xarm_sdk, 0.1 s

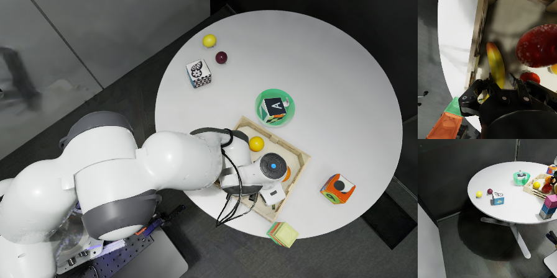R 556 -243 20, 0 -1 -100, 85 53 0, 50. Camera 340 -255 1063, 18 24 -95, 78 -63 -1
arm.set_servo_cartesian([556.2, -243.1, 19.8, -180.0, 0.4, 121.8])
arm.set_gripper_position(485)

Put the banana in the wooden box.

arm.set_servo_cartesian([555.2, -243.6, 21.9, -180.3, 0.0, 122.2])
arm.set_gripper_position(528)
